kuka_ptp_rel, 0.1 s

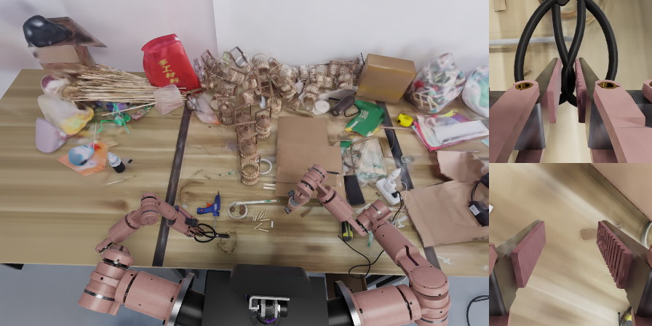R joints -35 90 59 -85 24 118 17, 416 -147 109, 25 -6 -97, 54 -82 19, 44. L joints -99 -69 117 -138 -49 102 25, 291 266 75, -3 -42 -91, -100 8 -1, 11. Camera -119 39 1267, 55 4 -84, 5 -100 -1

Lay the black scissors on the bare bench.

R: PTP_REL {A1 -1.26, A2 -3.25, A3 -6.63, A4 -7.55, A5 -2.39, A6 -0.99, A7 -1.74}
R: GRIP(44.7)
L: PTP_REL {A1 3.81, A2 2.03, A3 -4.20, A4 0.45, A5 -1.60, A6 -1.52, A7 4.75}
L: GRIP(0.0)
